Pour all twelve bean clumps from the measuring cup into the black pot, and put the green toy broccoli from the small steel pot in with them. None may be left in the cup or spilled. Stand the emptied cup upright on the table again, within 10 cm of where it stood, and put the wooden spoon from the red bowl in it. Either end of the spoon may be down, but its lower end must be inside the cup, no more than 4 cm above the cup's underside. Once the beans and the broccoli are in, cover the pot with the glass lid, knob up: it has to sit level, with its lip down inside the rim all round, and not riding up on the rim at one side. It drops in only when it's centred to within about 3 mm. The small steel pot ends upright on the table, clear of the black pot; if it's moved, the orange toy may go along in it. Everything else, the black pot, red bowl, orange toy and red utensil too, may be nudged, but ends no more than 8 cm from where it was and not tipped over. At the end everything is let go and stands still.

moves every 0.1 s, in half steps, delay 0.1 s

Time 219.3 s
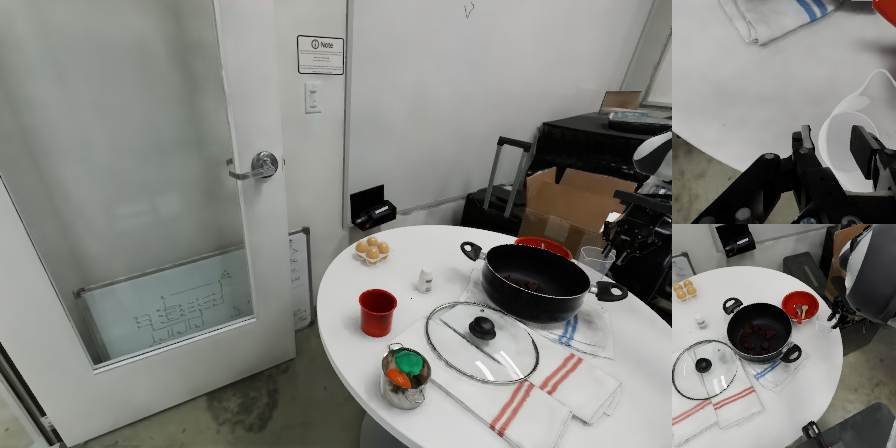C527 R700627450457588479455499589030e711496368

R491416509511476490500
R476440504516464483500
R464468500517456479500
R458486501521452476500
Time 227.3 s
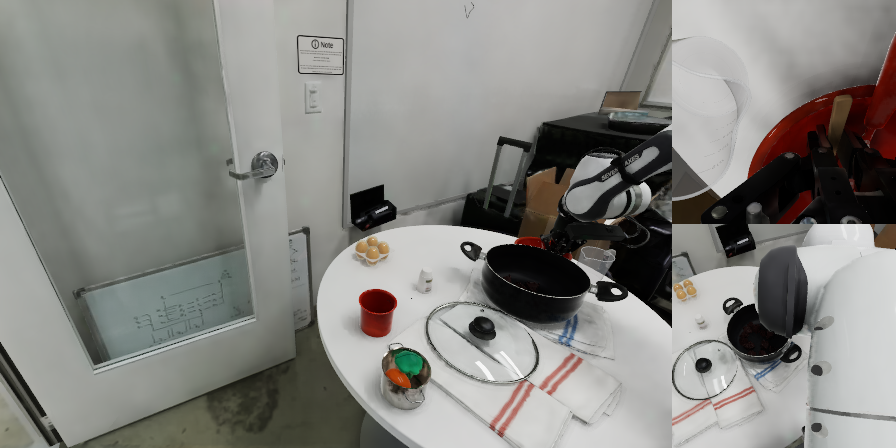C527 R672641467501600510400501504009e685504370

R502438502500498502491
R504412497498496500491
R506398487493492497491
R514400473485480494491
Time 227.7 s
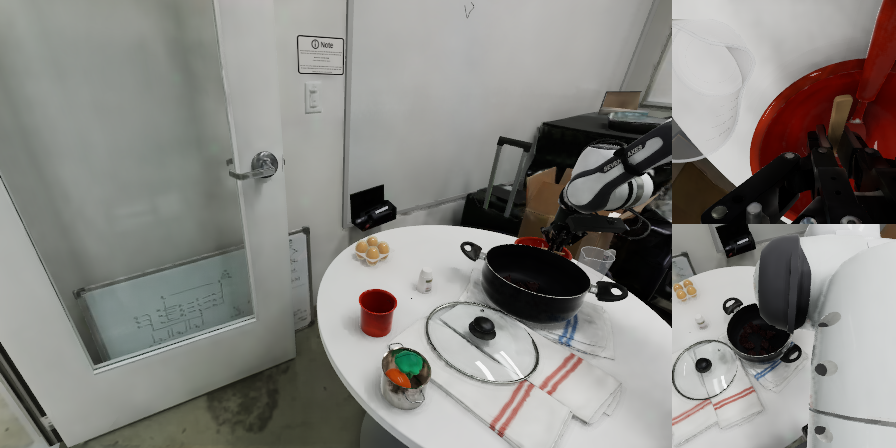C527 R672634470501599511400501504009e686500370

R521406466480470489491
R527428463476462488491
R531448463473458486491
R529466465472454486491
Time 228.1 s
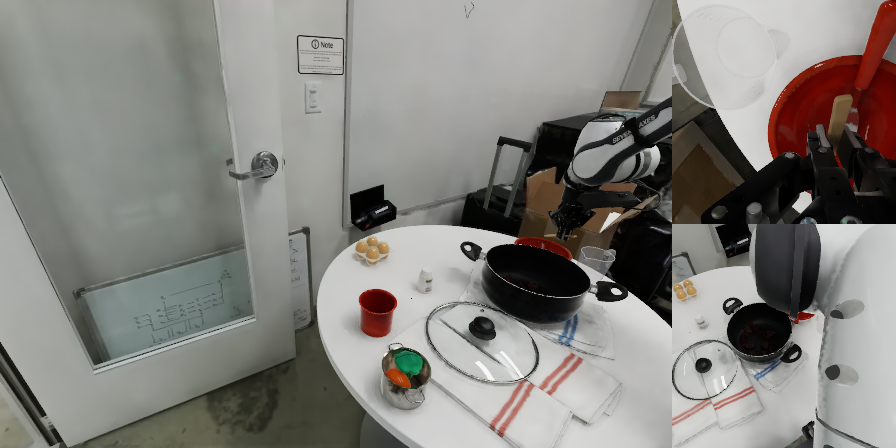C527 R675620468506600502401506490009e687491368

R528476473472454486491
R525478482472454486491
R524480488473454486491
R523482492473452486491
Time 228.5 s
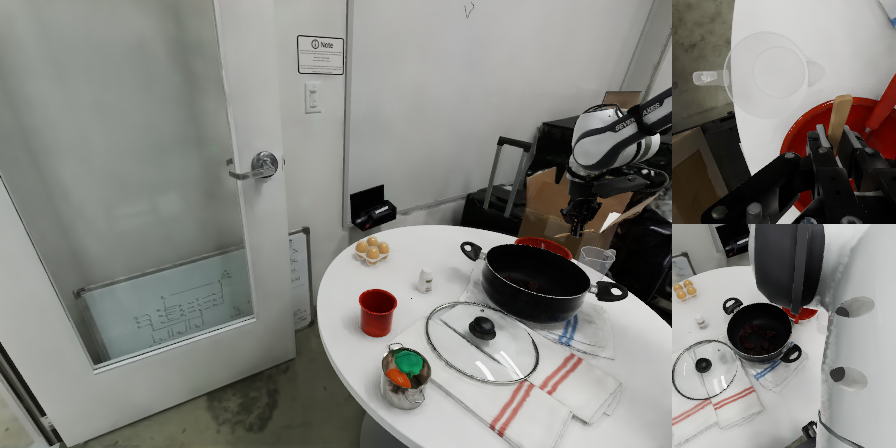C527 R680615462516598488406511467009e687489368

R521486495473452486491
R520492497473452486491
R520494499473452486491
R520494499473452486491
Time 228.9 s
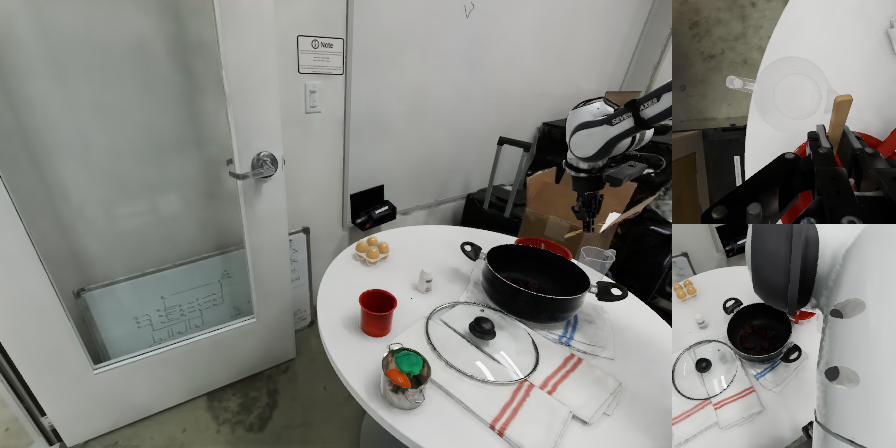C527 R685610460527594479417511445009e686491368

R520492501473452484491
R520492501475452484491
R523490502475452484491
R528492498475452484491
